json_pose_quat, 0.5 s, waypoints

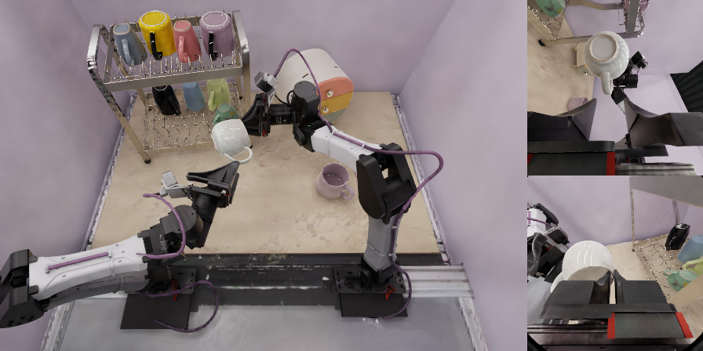R 370 80 268, -7 100 2, 97 8 -24, 6. L 221 84 279, 97 -23 1, -3 -8 100, 56. Camera -114 10 858, 49 -1 -87, 0 -100 1
{"right": {"position": [0.370, 0.080, 0.268], "rotation": [0.580, -0.534, -0.451, -0.419], "gripper": 0.006}, "left": {"position": [0.221, 0.084, 0.279], "rotation": [0.539, 0.569, 0.412, 0.464], "gripper": 0.056}}

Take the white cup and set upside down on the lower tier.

{"right": {"position": [0.366, 0.080, 0.288], "rotation": [0.585, -0.514, -0.452, -0.435], "gripper": 0.000}, "left": {"position": [0.221, 0.078, 0.294], "rotation": [0.563, 0.555, 0.417, 0.448]}}
